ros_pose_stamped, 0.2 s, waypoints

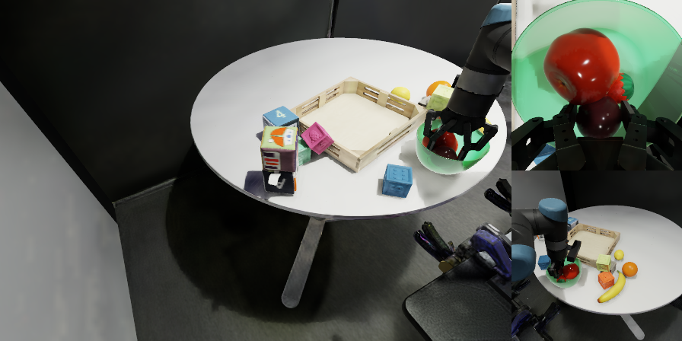R 405 -42 64, -10 18 -98, -88 -47 1, 50. Camera 134 537 561, 65 -24 -72, -43 -90 -10
pose: {position: {x: 0.4052, y: -0.0423, z: 0.0639}, orientation: {x: -0.853, y: 0.512, z: 0.090, w: 0.049}}
gripper: {position: 0.0501}

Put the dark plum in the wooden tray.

pose: {position: {x: 0.4077, y: -0.0451, z: 0.0790}, orientation: {x: -0.853, y: 0.511, z: 0.089, w: 0.049}}
gripper: {position: 0.0098}
